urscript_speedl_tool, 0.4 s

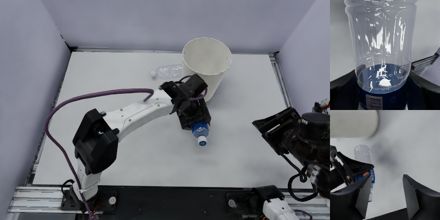R 303 541 221, 4 66 75, 67 54 -51, 51. L 142 677 293, 46 88 11, 86 -47 19, 56. Camera 799, 1 88 47, 100 -1 0

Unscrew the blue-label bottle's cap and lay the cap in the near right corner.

speedl(in_tool([-0.097, -0.087, 0.016, -0.05, -0.41, 0.47]), a=5) # right
rq_move(118) # right
speedl(in_tool([0.064, 0.037, -0.017, -0.03, -0.22, -0.64]), a=5) # left
rq_move(214) # left
